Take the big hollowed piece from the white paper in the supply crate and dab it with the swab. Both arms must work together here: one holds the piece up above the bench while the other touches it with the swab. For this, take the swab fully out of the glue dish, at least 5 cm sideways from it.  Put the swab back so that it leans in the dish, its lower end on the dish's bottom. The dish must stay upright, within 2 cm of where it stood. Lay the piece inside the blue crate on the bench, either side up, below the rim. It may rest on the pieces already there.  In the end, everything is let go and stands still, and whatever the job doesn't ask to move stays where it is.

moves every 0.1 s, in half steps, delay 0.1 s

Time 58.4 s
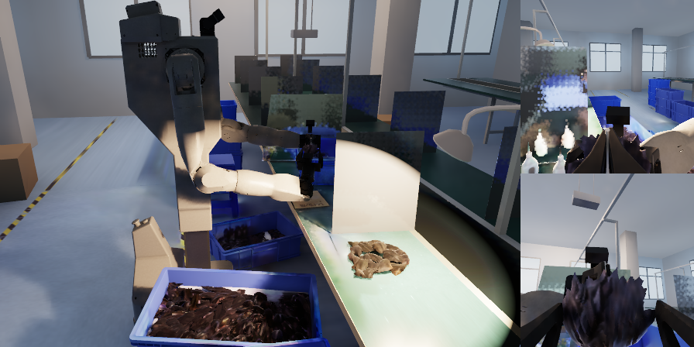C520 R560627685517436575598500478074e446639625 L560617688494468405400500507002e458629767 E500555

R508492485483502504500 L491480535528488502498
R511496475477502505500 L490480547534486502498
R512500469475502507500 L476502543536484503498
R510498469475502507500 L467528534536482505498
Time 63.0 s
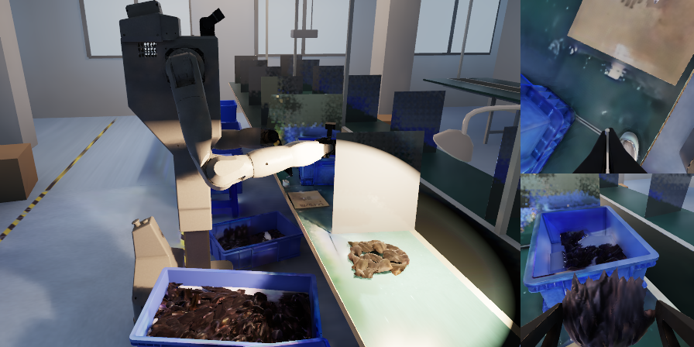C520 R581622673530525592595499469074e463623589 L540671708547585478422530445002e414640759 E500555

L497526504e477506459
L501524508e476506449
L497520496
L492516485
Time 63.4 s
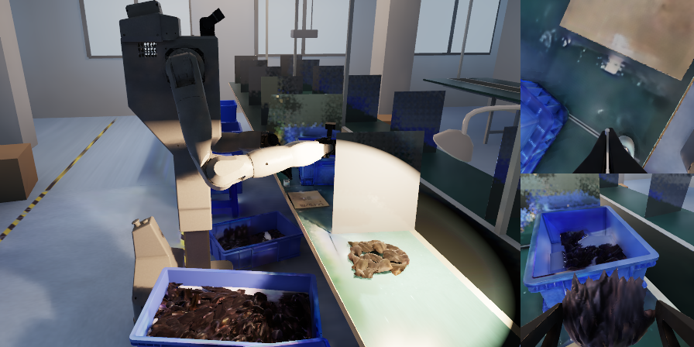C520 R581622673530525592595499469074e463623589 L540675709548585479422530445002e411641752 E500555

L498514498e487504464
L500512502e485504458
L499508496
L496504487
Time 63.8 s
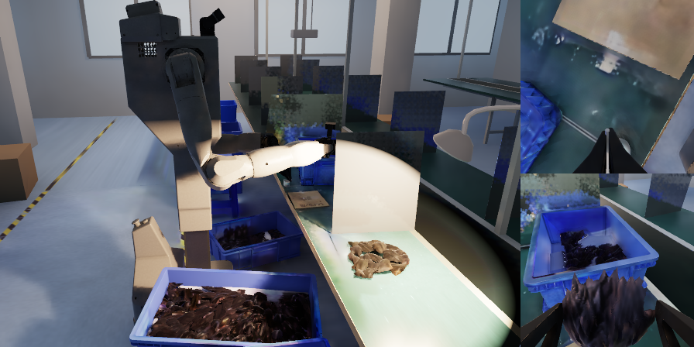C520 R581622673530525592595499469074e463623589 L540677709547585478422530445002e409641746 E500555

L500504498500500500523
L500502500500500500523
L502502502500500500518
hold
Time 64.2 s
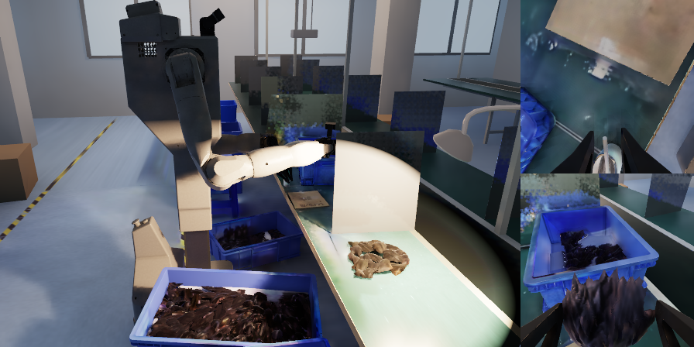C520 R581622673530525592595499469074e463623589 L539677708547585477421529445022e408641745 E500555

hold
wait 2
L494492503500502500500
L487480506500506500500
R503506525494500503500 L476466515500510498500
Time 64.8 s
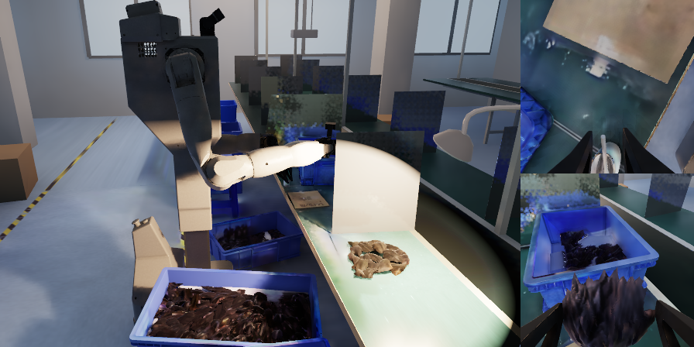C520 R581622673530525592595499469074e463623589 L538677708546586477421528446023e408641746 E500555

R504508549489500505500 L469454518500512498500e473500509
R505504569488498502500 L461462519500512500500e465500504
R506500577490498503500 L461468517500510500500
R506498579490498503500 L460470515500512500500
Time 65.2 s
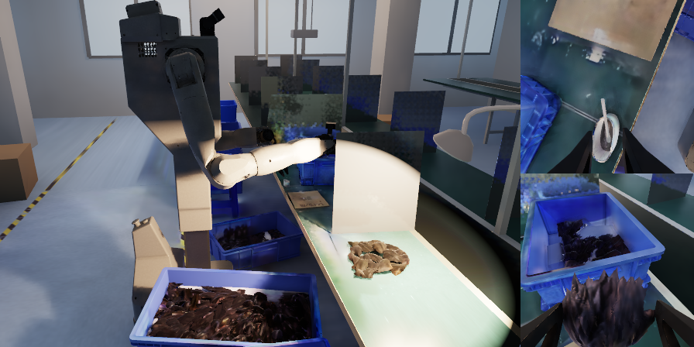C520 R582625681530534589595500468074e467623592 L533669711544586473417528453023e404640749 E500555

R508498578488500502500 L454476526500512498500
R508500578488500502500 L446480529500514498500e452492530
R506500577490498503500 L439484532502514500500e448490529
R506498577490498503500 L438484528502514500500
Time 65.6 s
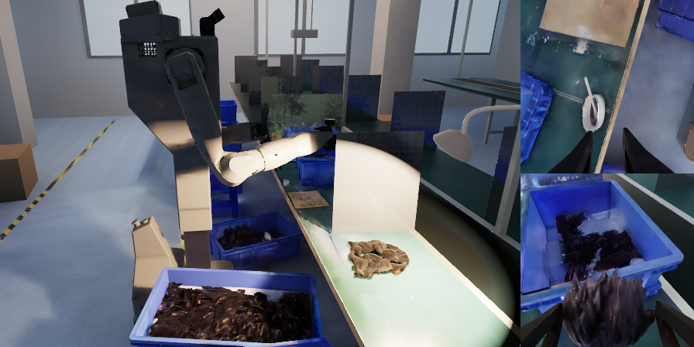C520 R583626696528543586595500469074e474623599 L523663715542585468412528461023e397639756 E500555

R508504576487500504500 L440484530500514500500
R508500578487500504500 L441484533500514500500
R508500580488498502500 L463494519502508500500
R510500580488498502500 L485500506
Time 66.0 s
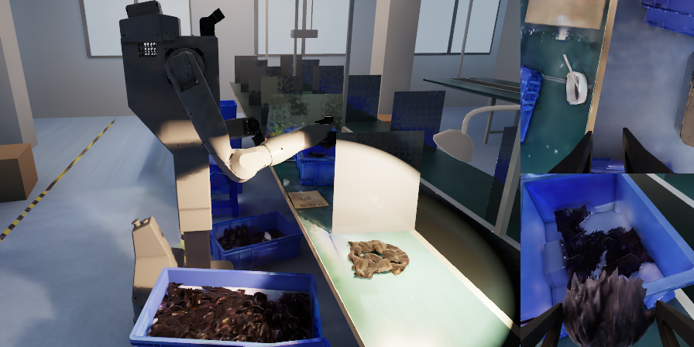C520 R584628710526553581595500469074e481622608 L513660721539585465409529469023e388636763 E500555

R510500576488500502500
R510500578490500503500
R506500581489498505500
R506504579487498504500
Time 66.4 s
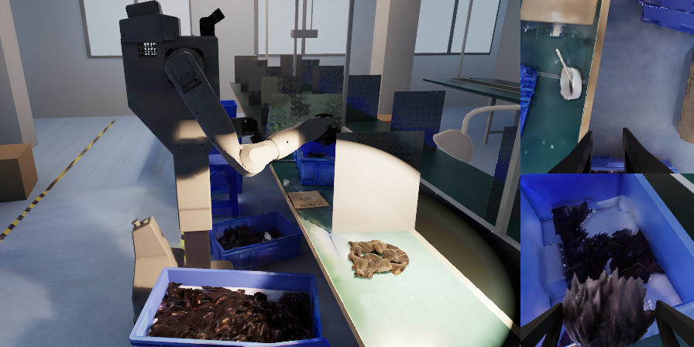C520 R586629724524561575595500469074e489620619 L511660721538586465409528470023e386635764 E500555

R508504580487498504500
R508506578487500504500
R508508578485500504500
R503526571485498504500
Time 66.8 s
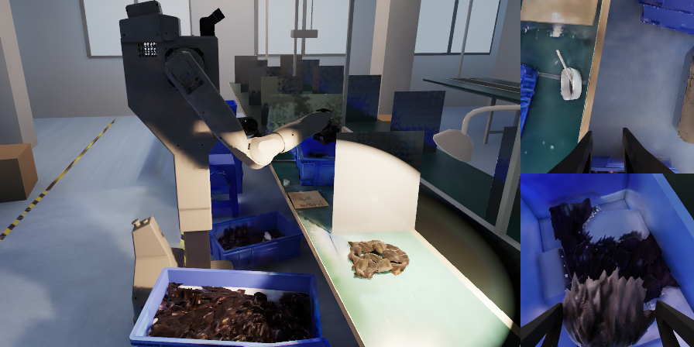C520 R587632738521569569595501469074e495616630 L511660721538586465409528470023e386636764 E500555

R504540565483498504500
R505548553483500506500
R501558536485500506500
R501562524485500504500
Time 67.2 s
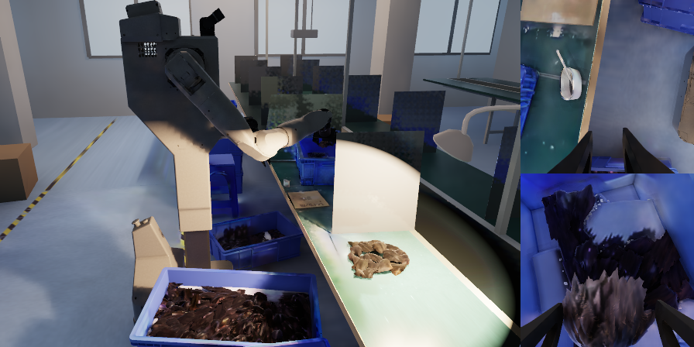C520 R588641749518578560595501470074e500612642 L511660721538586465409528470023e386636764 E500555

R500564516485500504500
R499544510492500503500
R501532506496500501500
R501530504496500499500
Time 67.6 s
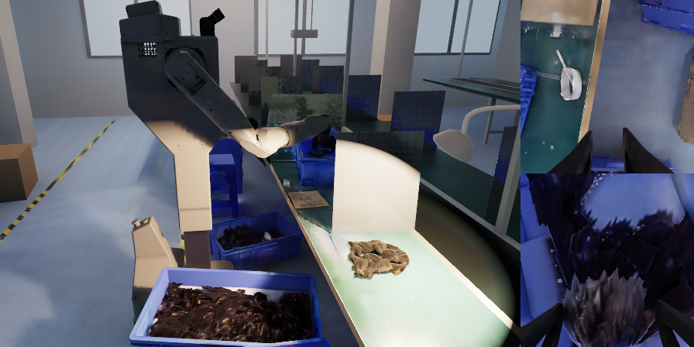C520 R587652751516583553595501470074e501611647 L511660721538586465409528470023e386636764 E500555

R501534504494500501500
R497530506
R497522510498498502500
R497516508
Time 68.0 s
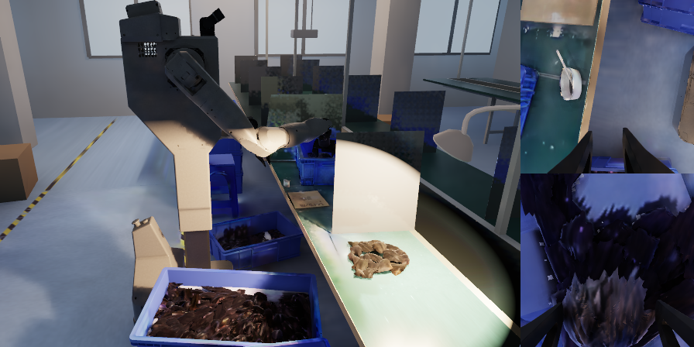C520 R588658750515585550595501469074e501611649 L511660721538586465409528470023e386636764 E500555

R499514506498498500500
R499514506
R497516508496498499500
R497514508
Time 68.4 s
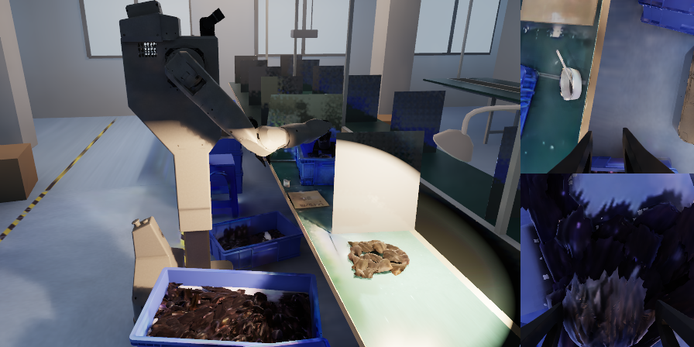C520 R588661750515586548595501469074e501610650 L511660721538586465409528470023e386636764 E500555

R497506508
R499500506
R499500506
R499500506
R499500506
R497500506
R499500504
